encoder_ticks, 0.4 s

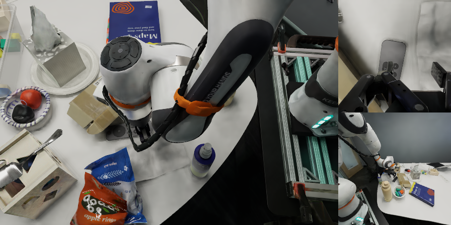R joints 30 22 -14 -135 7 156 -14, 485 125 64, -1 -4 -100, -41 91 -3, 62. Camera 385 403 727, 4 -46 -89, -99 -10 0
2389,2297,1892,507,2124,3824,1883,62

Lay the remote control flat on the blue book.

2357,2239,1904,431,2176,3912,1866,62
